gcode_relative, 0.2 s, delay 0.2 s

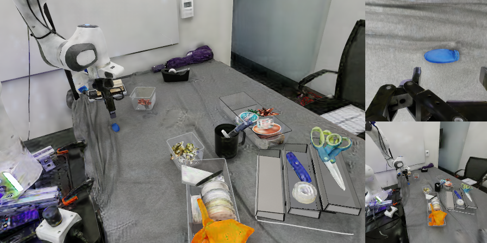R 342 199 80, -1 0 -100, 2 100 0, 75. Camera 251 -734 618, 33 75 -57, 90 -44 -7

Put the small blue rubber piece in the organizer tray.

G91 G1 X2.0 Y0.5 Z-28.2 A0.0 B0.0 C0.0 S75.9
